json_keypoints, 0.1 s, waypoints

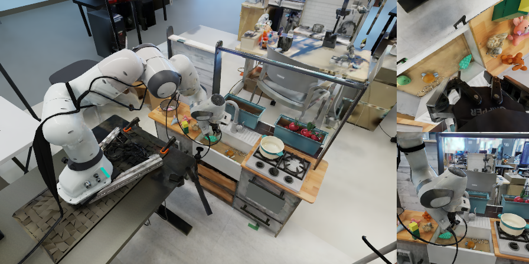R 648 -161 191, 25 23 -94, 43 84 32, 67. Camera -171 -677 1152, 56 42 -71, 60 -80 0
{"arm": {"points": [617.3, -187.9, 304.1, 629.1, -197.3, 177.4, 666.6, -124.0, 205.2]}}

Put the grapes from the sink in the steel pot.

{"arm": {"points": [625.8, -192.2, 286.9, 638.5, -196.4, 160.0, 676.8, -124.6, 191.4]}}
